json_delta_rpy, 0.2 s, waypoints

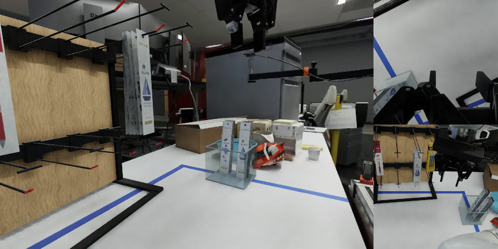R 290 34 362, -6 3 -100, 43 90 0, 53. Camera 191 398 267, 54 -83 -13, -84 -54 -2

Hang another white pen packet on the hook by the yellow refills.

{"arm": {"position": {"x": -14.7, "y": -39.0, "z": -18.5}, "rotation": {"roll": 0.5, "pitch": 1.0, "yaw": -11.2}, "grip": 0.62}}
